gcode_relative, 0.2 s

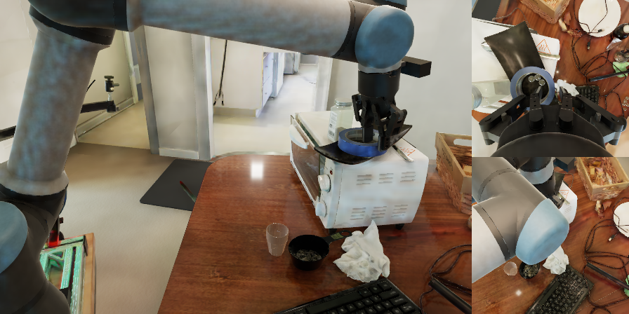R 725 23 261, 17 0 -99, -3 -100 0, 40. Camera 231 -472 542, 30 84 -45, 94 -34 -1

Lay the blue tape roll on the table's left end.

G91 G1 X0.8 Y0.0 Z-3.2 A0.0 B0.0 C0.0 S35.9
